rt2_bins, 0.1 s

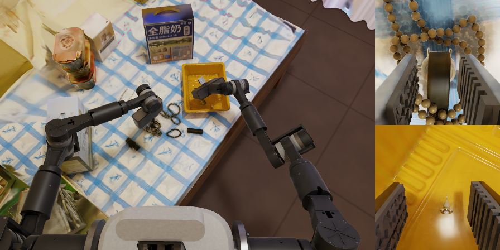R 782 -99 49, 50 35 -79, 57 -82 0, 36. L 591 130 50, 0 1 -100, 73 -69 -1, 24. Camera -31 -48 1345, 43 1 -90, 1 -100 0

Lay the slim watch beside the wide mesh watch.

0 128 128 128 128 128 128 138 128 127 127 125 131 126 179
